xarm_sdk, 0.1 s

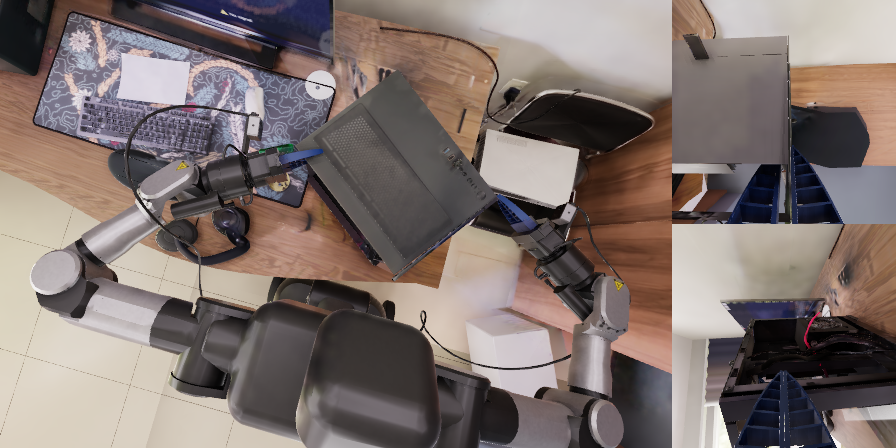R 412 -292 298, 57 82 -9, -4 -8 -100, 0. L 386 140 372, 52 -86 -2, 1 -1 100, 9. Camera 215 54 1076, 6 1 -100, 26 -96 0
right.set_servo_cartesian([412.1, -291.8, 297.7, -95.0, -0.4, -34.8])
right.set_gripper_position(0)
left.set_servo_cartesian([385.8, 140.2, 372.4, 91.1, 0.2, 31.2])
left.set_gripper_position(73)

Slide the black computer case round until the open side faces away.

right.set_servo_cartesian([359.8, -297.9, 273.8, -96.6, 0.2, -34.4])
left.set_servo_cartesian([369.3, 132.9, 381.2, 90.1, -0.1, 30.5])
left.set_gripper_position(0)
